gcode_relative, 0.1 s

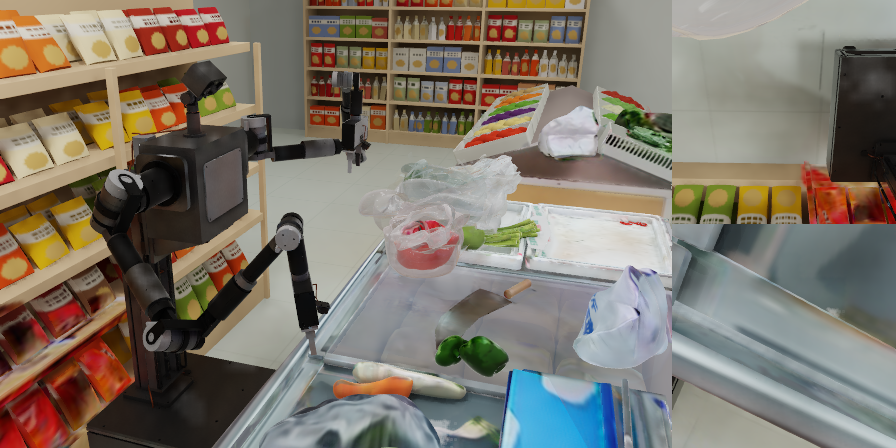R 589 -414 103, 11 8 -99, 46 -89 -3, 82. L 424 430 292, -3 2 -100, -1 -100 -2, 82. Base. Camera 1083 -1661 877, -31 89 -34, 94 33 0

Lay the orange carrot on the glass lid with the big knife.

T1 G91 G1 X20.5 Y-4.2 Z3.5 A0.4 B-1.1 C3.7 S81.8
